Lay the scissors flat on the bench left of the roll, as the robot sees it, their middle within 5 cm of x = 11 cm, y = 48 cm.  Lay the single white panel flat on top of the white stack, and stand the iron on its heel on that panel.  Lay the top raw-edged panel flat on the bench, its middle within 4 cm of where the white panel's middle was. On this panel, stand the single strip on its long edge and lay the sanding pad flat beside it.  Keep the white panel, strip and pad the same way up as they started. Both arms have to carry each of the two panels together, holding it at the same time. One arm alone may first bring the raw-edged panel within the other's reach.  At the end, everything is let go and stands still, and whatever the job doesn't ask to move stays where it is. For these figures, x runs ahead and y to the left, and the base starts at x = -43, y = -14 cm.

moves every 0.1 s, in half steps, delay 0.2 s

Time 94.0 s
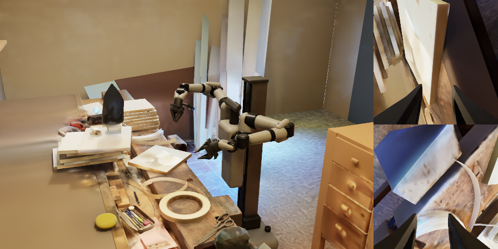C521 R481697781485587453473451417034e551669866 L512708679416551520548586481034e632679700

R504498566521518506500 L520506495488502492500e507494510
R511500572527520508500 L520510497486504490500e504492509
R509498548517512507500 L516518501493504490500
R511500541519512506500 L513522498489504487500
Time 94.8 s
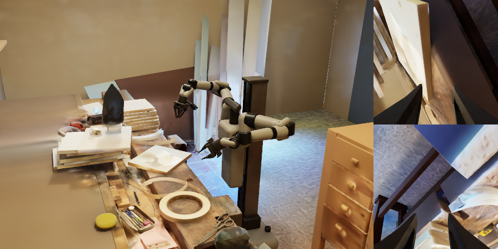C521 R484697802473595486458475413034e563668867 L516708677422560515554578468034e632677701

R524506511520508502500 L502516494486506483500
R518504503515506500500 L503518497489504487500
R515504500513504498500 L502516494491504487500
R514504494511502499500 L501514496491506487500
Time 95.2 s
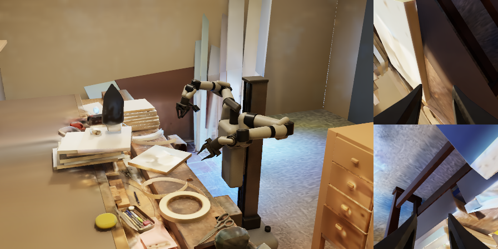C521 R488699805474597501451488413034e564668867 L516709676427568511559570461034e630676699

R515506492511500499500 L501514496493504490500
R514504494511500499500 L503514497493504490500
R512504493509502498500 L504514495493504488500
R512504495509502498500 L503512497493504490500
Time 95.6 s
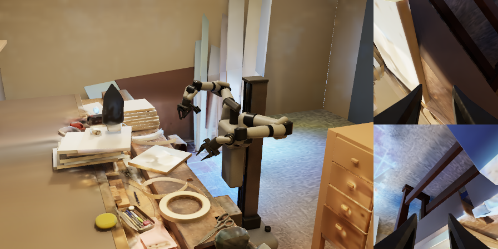C521 R491700804476597509450496413034e563668867 L515710675431572510562566457034e628675698

R507502496 L502512499496502493500
R503510503 L506510500
R502510507 L507510498
R503502503 L507510498
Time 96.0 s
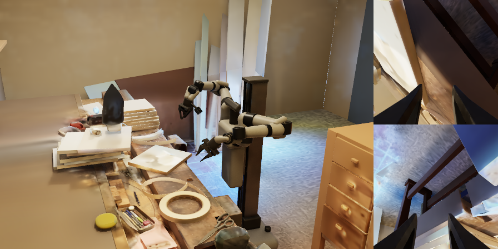C521 R491700804475596514450499414034e561667867 L514710675433574509563563454034e627674697

R504502501 L507510498
R504504501 L504508499
R504504501 L504506499
L502504499
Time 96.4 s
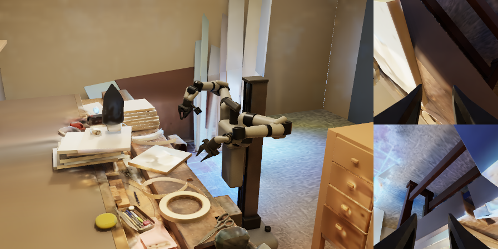C521 R492700804475596514450500414034e561667867 L514711675434575509564562454034e627674697

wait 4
B503499505
B506499511
B508498516
B510498516
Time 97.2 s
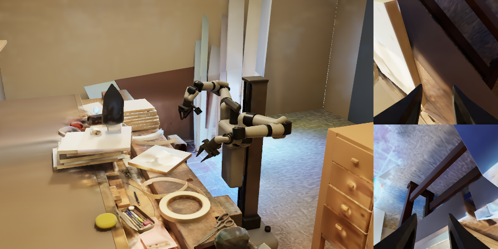C521 R492700804476596514449500414034e560667867 L514711675435575509564561454034e627674697

B510497519
B511497519
B511497519
B511497519
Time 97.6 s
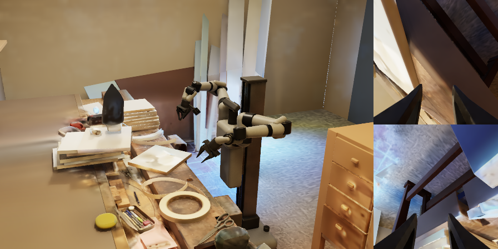C521 R488700800475596513452500412034e555667866 L516711672435575507566561456034e627674698

B511498519
B510498519
B510498519
B510497518
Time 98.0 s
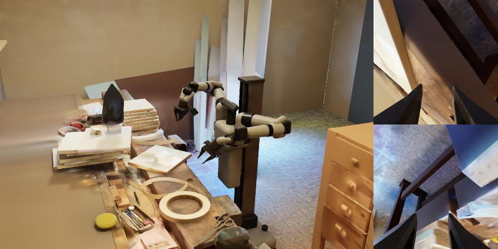C521 R484700796475596512456500410034e548667864 L517711669434575504568561459034e627674700

B510497518
B511497519
B511497519
B511497519
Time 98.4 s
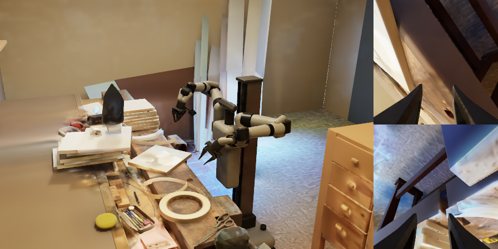C521 R480700792474596511460500408034e541667863 L519711666434575501569561462034e627674702

B510497519
B510497519
B510497519
B511497519
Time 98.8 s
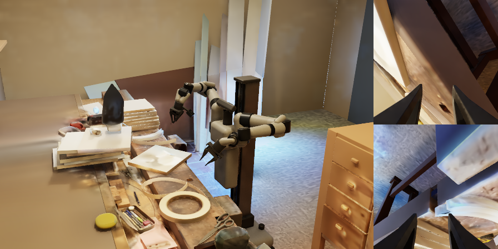C521 R477700788474596510463500407034e536667861 L520711664434575499571561464034e627674703

B511497519
B510497519
B510497518
B510497519
